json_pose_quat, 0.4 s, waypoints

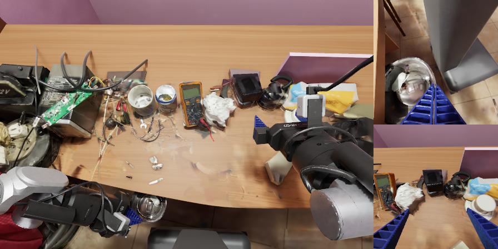R 337 -198 172, 77 15 -62, 13 -99 -7, 103. L 70 168 -27, -23 -67 -70, -93 38 -5, 4. Camera 133 4 703, 32 4 -95, 3 -100 -3
{"right": {"position": [0.337, -0.198, 0.172], "rotation": [0.060, -0.898, -0.043, -0.433], "gripper": 0.103}, "left": {"position": [0.070, 0.168, -0.027], "rotation": [0.306, 0.507, -0.771, 0.235], "gripper": 0.004}}

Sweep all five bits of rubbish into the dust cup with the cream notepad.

{"right": {"position": [0.315, -0.175, 0.133], "rotation": [0.070, -0.928, 0.009, -0.365]}, "left": {"gripper": 0.000}}
